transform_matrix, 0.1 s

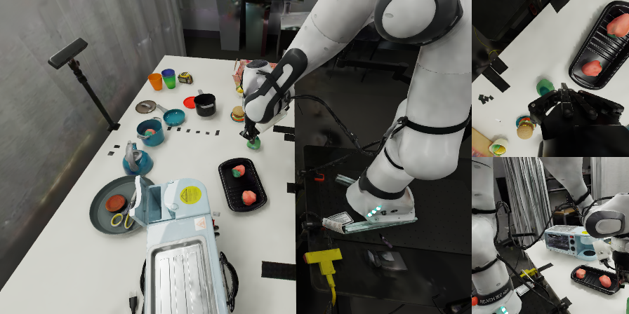R 427 -210 103, -2 3 -100, 64 76 1, 0. Camera 411 467 823, 8 -63 -78, -99 -13 0
matrix: -0.765 0.644 -0.019 0.427 0.644 0.765 0.026 -0.210 0.031 0.008 -0.999 0.103; gripper: 0.000

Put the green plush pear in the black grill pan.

matrix: -0.755 0.655 -0.011 0.424 0.655 0.755 0.012 -0.224 0.016 0.002 -1.000 0.123; gripper: 0.040
